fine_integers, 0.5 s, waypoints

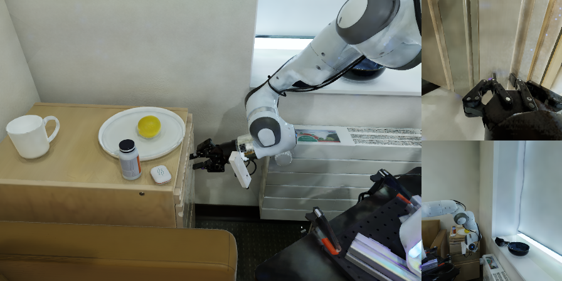R 642 191 75, 52 77 -36, 20 31 93, 40. Camera -71 564 829, 66 -41 -64, -53 -85 0
64229,19055,7508,6747,22517,15309,4030

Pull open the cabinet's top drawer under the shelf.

61559,14956,5524,6873,22797,15057,4022
